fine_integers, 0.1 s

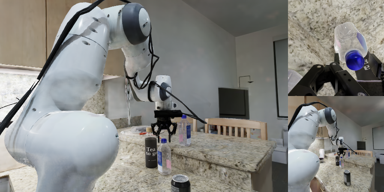R 605 220 55, 7 8 -99, -73 69 0, 54. Camera -112 -338 274, 72 70 3, 70 -72 -3
60533,22031,5534,-12010,27963,673,5402

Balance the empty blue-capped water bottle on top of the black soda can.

60406,21906,5719,-12040,27950,660,1466
